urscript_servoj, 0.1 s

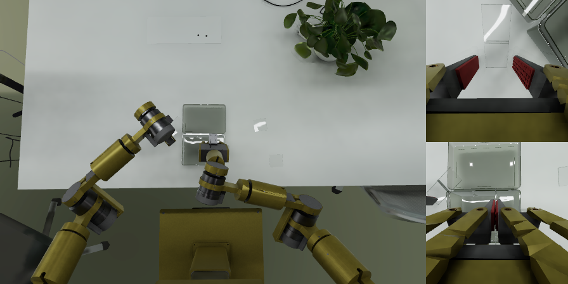R joints -50 114 -159 73 13 -100 -105, 501 -10 78, 32 4 -95, -3 -100 -5, 1. L joints -142 -102 144 -55 -35 96 0, 546 167 41, -1 -1 -100, -77 -64 1, 58. Camera 323 -14 1356, 14 0 -99, -1 -100 0
servoj([-0.8702, 1.9841, -2.7728, 1.2706, 0.2235, -1.7411, -1.8265]) # right
rq_move(252) # right
servoj([-2.4810, -1.7724, 2.5117, -0.9539, -0.6152, 1.6824, -0.0008]) # left
rq_move(77) # left

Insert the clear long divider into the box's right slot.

servoj([-0.8695, 1.9939, -2.7749, 1.2508, 0.2221, -1.7388, -1.8219]) # right
rq_move(255) # right
rq_move(69) # left
